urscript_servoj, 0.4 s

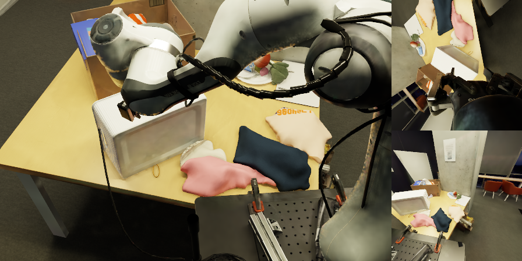R joints 19 17 35 -110 -40 126 19, 457 455 450, 37 -11 -92, -76 53 -37, 88. Camera -291 347 1153, 67 -3 -74, -4 -100 0
servoj([0.3377, 0.2950, 0.6022, -1.9233, -0.6981, 2.1976, 0.3369])
rq_move(1)

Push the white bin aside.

servoj([0.4452, 0.4868, 0.5849, -1.7512, -0.8659, 2.1363, 0.2981])
